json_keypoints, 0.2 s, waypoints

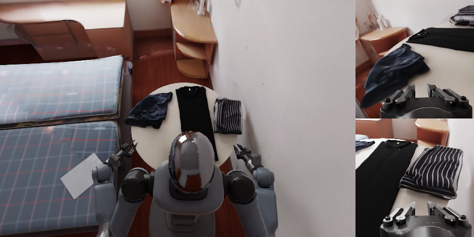R 302 -330 130, 79 22 -57, 28 -96 2, 23. L 316 325 121, 79 -42 -44, -56 -78 -26, 23. Camera -128 34 1257, 48 1 -88, 2 -100 0
{"right": {"points": [207.3, -356.6, 198.4, 296.1, -309.7, 129.3, 308.1, -351.3, 129.9]}, "left": {"points": [221.5, 375.7, 174.5, 304.0, 307.8, 115.9, 328.5, 341.8, 126.9]}}

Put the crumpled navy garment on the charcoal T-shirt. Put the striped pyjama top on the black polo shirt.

{"right": {"points": [207.6, -356.1, 199.0, 297.0, -310.1, 130.2, 308.4, -350.4, 130.9]}, "left": {"points": [230.7, 388.0, 164.8, 309.3, 314.5, 107.6, 336.0, 343.8, 122.5]}}
